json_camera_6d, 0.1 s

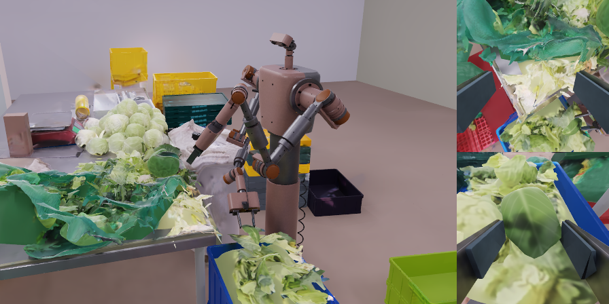R 85 331 1829, 12 80 -59, -99 4 -13, 55. L -128 17 1513, -56 71 42, 27 -32 91, 78. Camera 825, 0 -94 -34
{"right": {"position": [0.085, 0.331, 1.829], "rotation": [0.080, -0.600, -0.796, -0.990, 0.045, -0.134], "gripper": 0.055}, "left": {"position": [-0.128, 0.017, 1.513], "rotation": [-0.782, -0.624, 0.016, 0.274, -0.321, 0.906], "gripper": 0.078}}

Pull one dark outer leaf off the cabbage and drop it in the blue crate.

{"right": {"position": [0.089, 0.343, 1.833], "rotation": [0.082, -0.595, -0.799, -0.990, 0.045, -0.135], "gripper": 0.052}, "left": {"position": [-0.128, 0.017, 1.513], "rotation": [-0.781, -0.624, 0.016, 0.274, -0.321, 0.906], "gripper": 0.078}}
